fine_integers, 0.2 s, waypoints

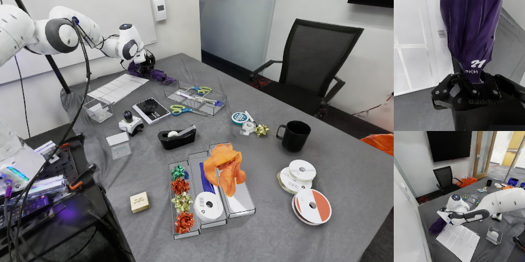R 716 487 28, 31 22 -92, 90 25 36, 49. Camera 262 -714 603, 41 62 -67, 81 -59 -5
71595,48653,2772,17719,23820,5603,4935

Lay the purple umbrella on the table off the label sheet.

72070,49750,2418,17393,23738,5816,994
